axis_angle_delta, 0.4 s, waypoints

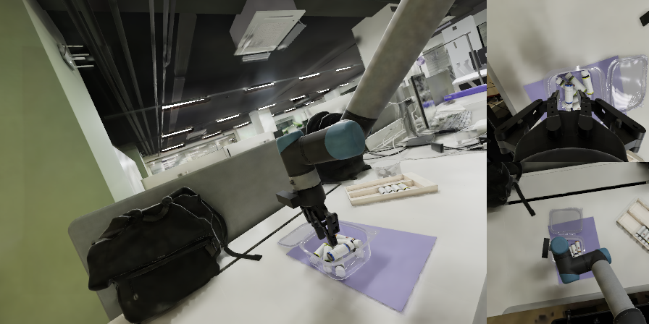R 491 215 99, -1 1 -100, 96 -28 -1, 40. Camera 148 548 404, 89 -46 -6, -45 -81 -37

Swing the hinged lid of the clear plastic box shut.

position: 4.7 -4.3 0.0; rotation: 0.16 0.06 -0.99 26.1; gripper: 4.0
